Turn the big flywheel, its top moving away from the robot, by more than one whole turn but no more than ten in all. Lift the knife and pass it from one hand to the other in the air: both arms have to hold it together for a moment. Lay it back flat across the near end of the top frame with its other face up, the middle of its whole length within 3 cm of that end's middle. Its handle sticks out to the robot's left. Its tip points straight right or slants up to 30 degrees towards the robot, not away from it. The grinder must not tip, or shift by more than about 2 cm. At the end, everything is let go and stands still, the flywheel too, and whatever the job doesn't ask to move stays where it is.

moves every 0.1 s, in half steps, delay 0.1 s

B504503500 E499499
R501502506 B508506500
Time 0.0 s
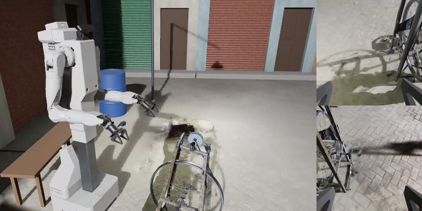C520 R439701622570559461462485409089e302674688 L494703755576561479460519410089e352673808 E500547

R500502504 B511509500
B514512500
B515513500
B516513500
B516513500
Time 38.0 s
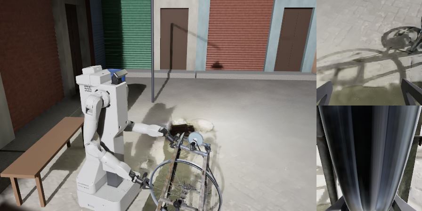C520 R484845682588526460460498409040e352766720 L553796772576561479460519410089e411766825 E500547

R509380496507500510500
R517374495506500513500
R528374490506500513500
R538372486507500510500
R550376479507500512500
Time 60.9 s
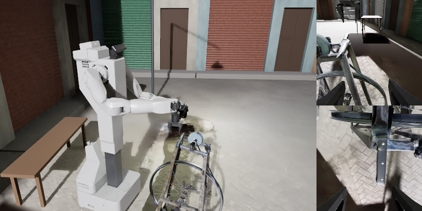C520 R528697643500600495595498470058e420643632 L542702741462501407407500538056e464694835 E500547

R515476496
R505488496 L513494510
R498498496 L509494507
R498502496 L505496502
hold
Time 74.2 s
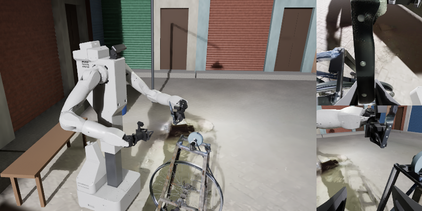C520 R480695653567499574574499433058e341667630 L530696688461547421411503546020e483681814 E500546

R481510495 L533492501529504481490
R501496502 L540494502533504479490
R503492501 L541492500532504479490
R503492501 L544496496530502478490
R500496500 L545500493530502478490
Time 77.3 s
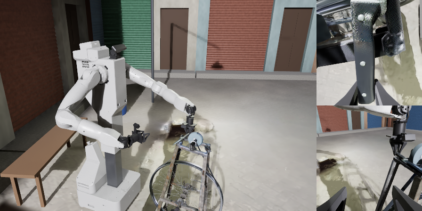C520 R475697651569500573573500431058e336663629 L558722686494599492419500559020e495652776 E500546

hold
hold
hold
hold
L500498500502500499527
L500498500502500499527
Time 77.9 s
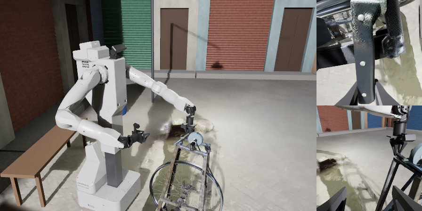C520 R475697651569500573573500431058e336663629 L558722686494599491419500559022e495652775 E500546

L498498501500500500522
hold
L502498504
hold
hold
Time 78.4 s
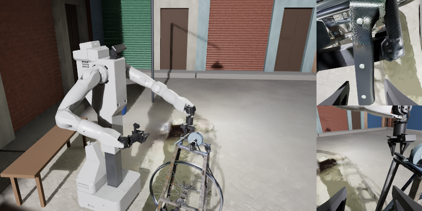C520 R475697651569500573573500431058e336663629 L557722686494599492419500559045e495651776 E500546

L509464511
L517430525
L538420547
L558422562
L560434572499498498505
L556444574500498500505
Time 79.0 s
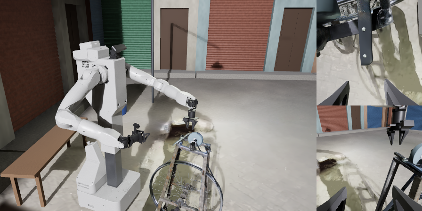C520 R475697651569500573573500431058e336663629 L563708694494600492420500559046e500647783 E500546

L533466545
L512486517
L497494499
L492496492
L495498493
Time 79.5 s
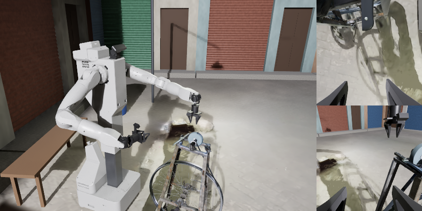C520 R475697651569500573573500431058e336663629 L570703702495600492419500558049e503644790 E500546

L496498495
L497498499
L501498502
hold
hold
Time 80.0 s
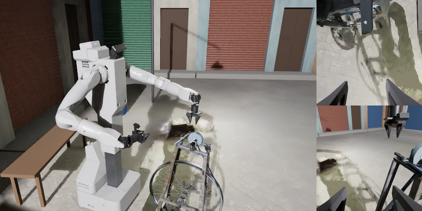C520 R475697651569500573573500431058e336663629 L569703701494599492419500559049e503644790 E500546

hold
hold
hold
hold
hold
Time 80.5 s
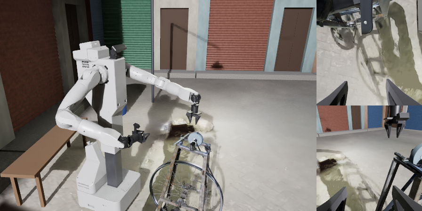C520 R475697651569500573573500431058e336663629 L569703701494599492419500559049e503644790 E500546

hold
hold
hold
hold
hold
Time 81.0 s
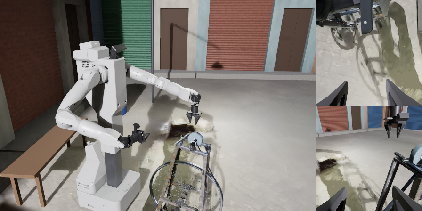C520 R475697651569500573573500431058e336663629 L569703701494599492419500559049e503644790 E500546

done
